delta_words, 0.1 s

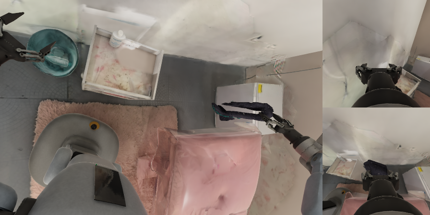R 771 531 -57, 1 81 58, 100 2 -4, 79. L -111 622 217, 64 30 70, 74 -2 -67, 103. Camera 1025, 41 91 -4, 91 -41 0

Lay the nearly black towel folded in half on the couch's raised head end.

R down 39 near 24 tipnear 4 close 40
